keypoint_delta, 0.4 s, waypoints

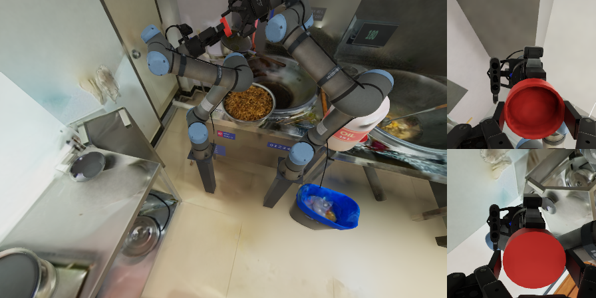R 5 340 808, -89 45 -12, 44 71 -55, 75. L -3 345 808, 89 -45 12, -18 -57 -80, 67. Camera 1016, -2 84 54, 100 2 0

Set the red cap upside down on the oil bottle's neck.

R498501500506510496495490505 L499500499507522534492476470
